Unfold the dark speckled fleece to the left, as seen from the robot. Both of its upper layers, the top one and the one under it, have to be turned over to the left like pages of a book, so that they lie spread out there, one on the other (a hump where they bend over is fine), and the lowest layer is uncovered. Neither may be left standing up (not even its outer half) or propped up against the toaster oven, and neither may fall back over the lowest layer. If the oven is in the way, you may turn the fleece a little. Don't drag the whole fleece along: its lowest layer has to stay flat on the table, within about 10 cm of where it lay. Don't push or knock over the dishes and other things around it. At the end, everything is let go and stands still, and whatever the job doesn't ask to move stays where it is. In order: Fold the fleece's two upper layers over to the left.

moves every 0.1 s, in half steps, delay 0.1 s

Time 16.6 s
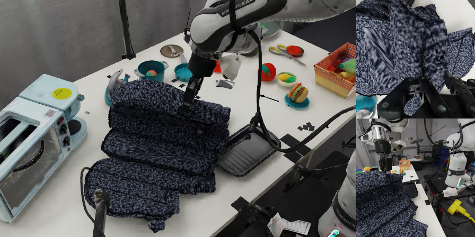C543 R503683451473595482475475406036e597566391

R490506443518502492490
R488514434520502494490
R486522432522504494490
R491518447517504496490
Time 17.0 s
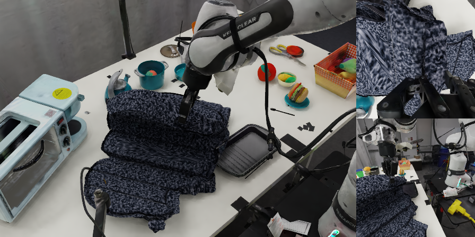C543 R501685443476597489475483405036e599565388

R487526440519504496490
R487532438522502494490
R490524453519502496490
R489536446519502496490
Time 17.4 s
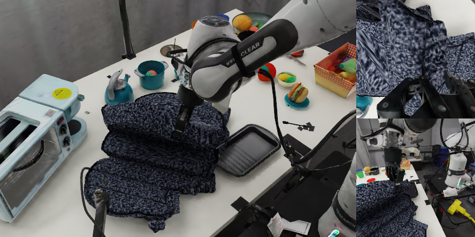C543 R498691434479598499474494404036e598565385

R485546446521504496490
R484558443524504495490
R482568441521504496490
R482572449519504496490
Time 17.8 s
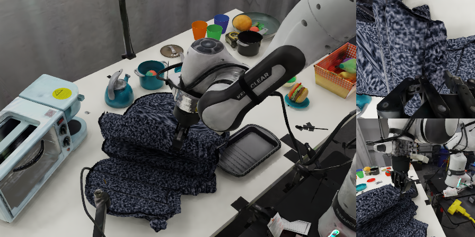C543 R497698426482598511475506403036e595566385

R484568460517504498490
R485550474510504500490
R484546480506506501490
R483540484
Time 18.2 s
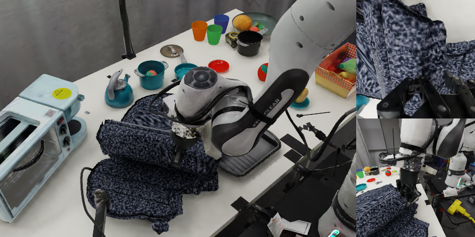C543 R497706421485597518476514404036e590567388

R483538486
R483534486497504503490
R482526490497504503490
R483522492497504503490
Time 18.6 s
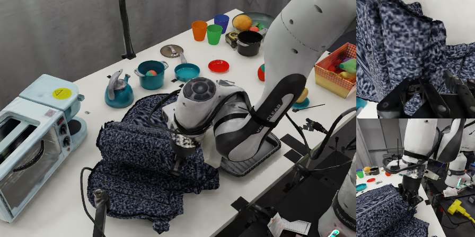C543 R496710419485597519475515404036e587568391

R483520494
R482520496
R482522496
R482524496
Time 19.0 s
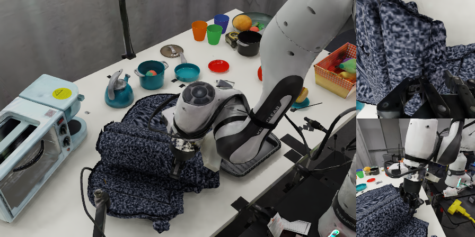C543 R496713418485597518475514404036e585569392

R484518499
R484512499
R484508499
R484504501
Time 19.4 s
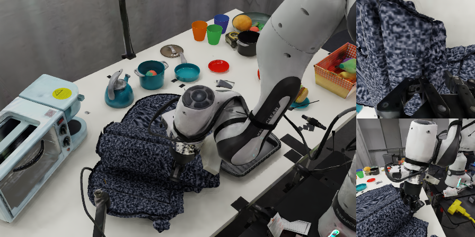C543 R496715417485597518475514404036e583570394

R484502501
R484500501
R485498501
R487498501
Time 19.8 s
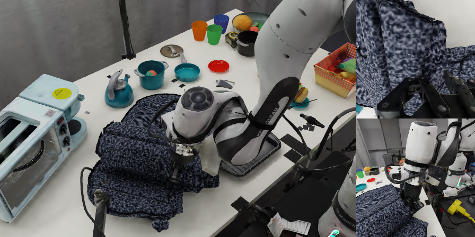C543 R495716417485597518474514404036e582571394

R492496500
R496496501
R498496502
hold
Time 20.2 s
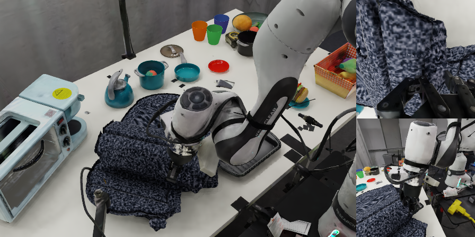C543 R494716417484597518473513405036e582571395

hold
R496500491496498501519
R492504480489498504519
R488508469480498506537
R492514461472498506530
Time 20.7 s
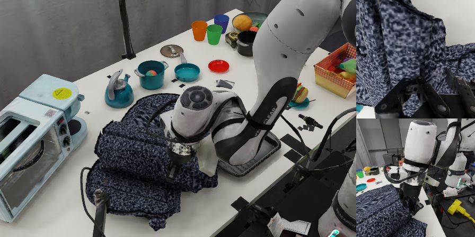C543 R492715416481597515472510404053e581571395

R497524456468498505536
R504532456466498505526
R507536457468498505517
R508536455468496505507
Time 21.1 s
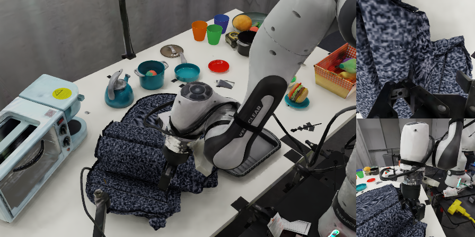C543 R489717410477597501472494404089e580572398

R508532453470496506500
R505526448470498506500
R506522444475498503500
R507522438479498502500
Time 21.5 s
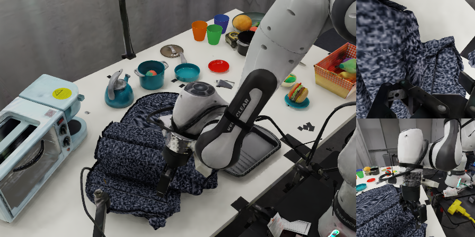C543 R487719406474596489473482406089e580574404

R510504447484498499500
R510484455488498499500
R514444474492498498500
R521414490
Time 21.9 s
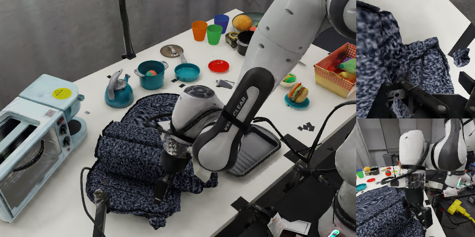C543 R485717399471594483473475407089e582574405

R526396512501498494500
R537414516504496491500
R549424521507496487500e523468227
R547446510509494488500e509486242
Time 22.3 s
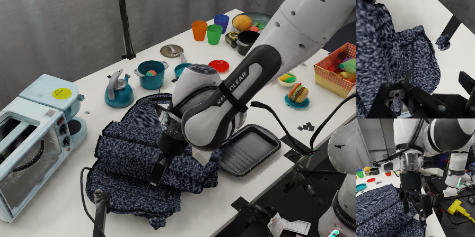C543 R484701400470593478473470409089e589569393

R536464506512494490500e502500294
R522474501513494495500
R518490494507496495500
R520502492
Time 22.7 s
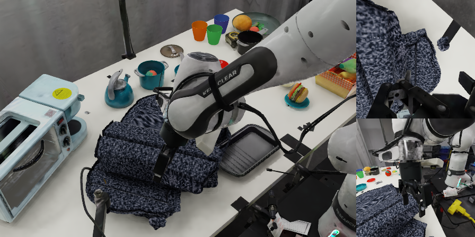C543 R486696402473595484473477406089e590567372

R518506492
R519508490494498499500
R514508491
R512508492
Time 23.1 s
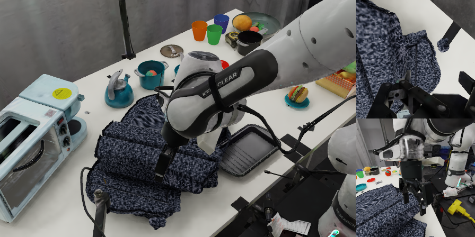C543 R488696402473595483474476407089e590568369

R508506493
R505504497
hold
hold
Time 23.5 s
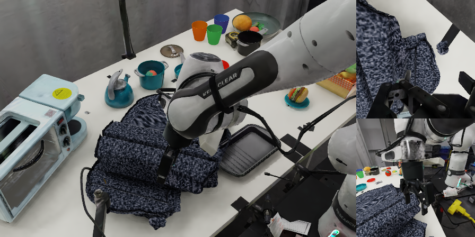C543 R489697401474595482474475407089e590568368

hold
hold
hold
hold
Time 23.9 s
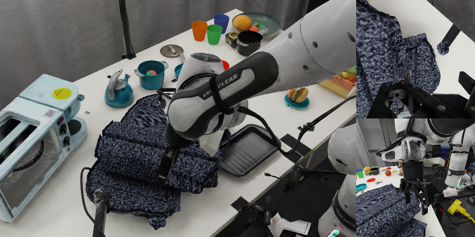C543 R489697401474595483474476407089e591568367

hold
hold
hold
hold
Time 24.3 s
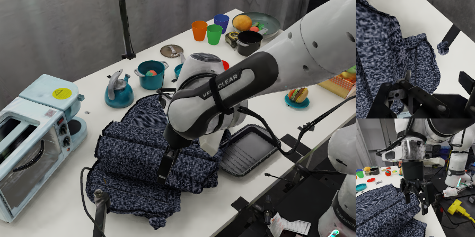C543 R489697401474595483474476407089e591568367

hold
hold
hold
hold
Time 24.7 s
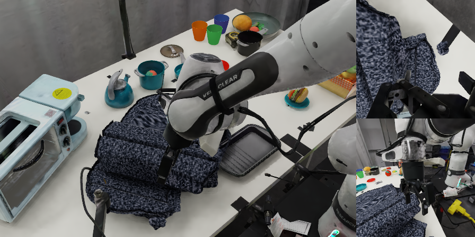C543 R489697401474595483474476406089e591568367

hold
hold
hold
hold
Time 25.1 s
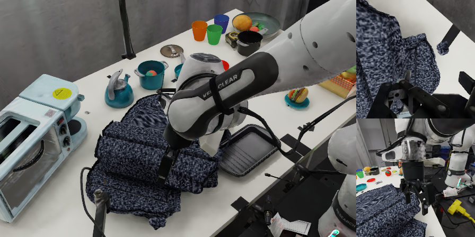C543 R489697401474595483474476406089e591568367

done
